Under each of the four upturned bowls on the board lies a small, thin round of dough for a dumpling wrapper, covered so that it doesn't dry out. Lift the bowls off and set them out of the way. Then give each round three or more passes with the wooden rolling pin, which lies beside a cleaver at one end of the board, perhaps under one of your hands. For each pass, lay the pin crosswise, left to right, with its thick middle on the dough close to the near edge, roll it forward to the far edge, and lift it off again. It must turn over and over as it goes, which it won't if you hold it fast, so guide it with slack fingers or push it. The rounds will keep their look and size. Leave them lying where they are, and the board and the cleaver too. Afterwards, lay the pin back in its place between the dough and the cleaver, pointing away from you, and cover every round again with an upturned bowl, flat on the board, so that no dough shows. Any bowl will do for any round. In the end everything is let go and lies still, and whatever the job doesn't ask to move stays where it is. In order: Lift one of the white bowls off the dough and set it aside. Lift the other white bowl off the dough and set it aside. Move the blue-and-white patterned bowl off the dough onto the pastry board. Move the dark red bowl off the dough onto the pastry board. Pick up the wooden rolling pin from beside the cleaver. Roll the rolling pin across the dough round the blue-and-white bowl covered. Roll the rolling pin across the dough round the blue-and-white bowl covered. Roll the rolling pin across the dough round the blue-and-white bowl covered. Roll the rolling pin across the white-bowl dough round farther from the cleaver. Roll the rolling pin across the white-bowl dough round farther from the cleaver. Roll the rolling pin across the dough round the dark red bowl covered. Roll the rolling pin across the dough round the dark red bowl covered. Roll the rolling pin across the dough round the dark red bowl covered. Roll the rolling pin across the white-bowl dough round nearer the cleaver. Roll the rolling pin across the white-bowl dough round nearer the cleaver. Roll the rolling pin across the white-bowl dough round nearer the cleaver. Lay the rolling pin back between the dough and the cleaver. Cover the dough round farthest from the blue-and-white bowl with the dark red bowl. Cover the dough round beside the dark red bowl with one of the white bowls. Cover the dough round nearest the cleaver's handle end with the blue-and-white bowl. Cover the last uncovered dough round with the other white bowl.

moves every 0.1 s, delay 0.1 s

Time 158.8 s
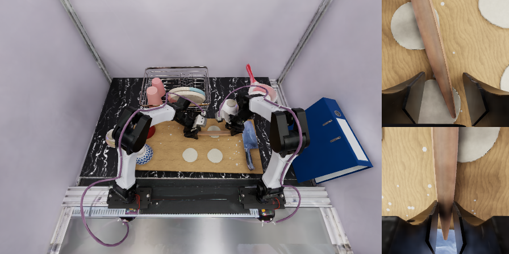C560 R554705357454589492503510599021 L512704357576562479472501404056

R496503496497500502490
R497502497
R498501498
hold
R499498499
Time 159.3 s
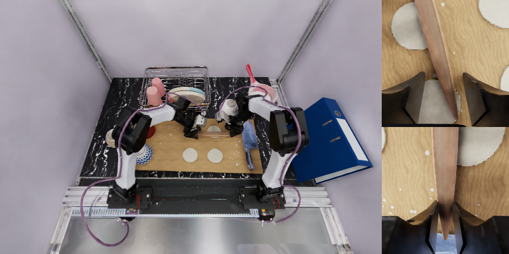C560 R553706356452587490504513599021 L512704357576562479472502404056

hold
hold
hold
hold
hold
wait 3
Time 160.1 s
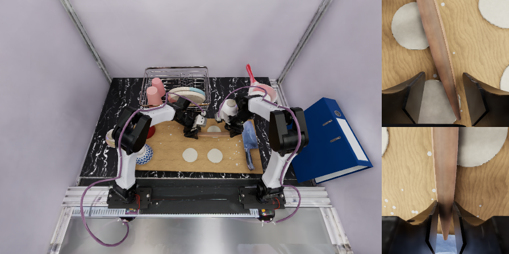C560 R553706355452587489503514599021 L512704357576562479472502404056

R500499502
R500500502501500500514 L500501504501498501500
R500501502501500500510 L500502509502496502500
R500502507504500500508 L499502514503493503500
R501502513506500499500 L499503519504491504500
R501503521510500499500 L499503526506487505500
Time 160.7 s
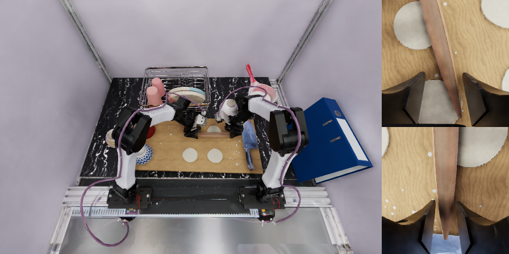C560 R553706355452587490503514599031 L512704358576562481474502403056

R502503528513500499500 L499502531507484505500
R502503532515500499500 L499501534507482505500
R503502531515500498500 L498500533507483504500
R505502529514500497500 L498499530506484503500
R506502526512500497500 L498498527506486503500
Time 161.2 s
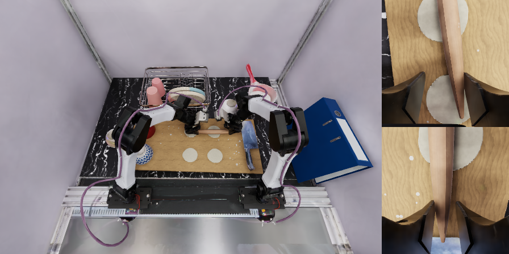C560 R552706362450587498503504600031 L512704366575566495488506401056

R507502523511501496500 L498498524505487502500
R508502521510501496500 L498498522505489502500
R509502520510501496500 L499498522505489501500
R509503516508501496500 L499498518504491501500
R509503516508501495500 L499497518504491501500
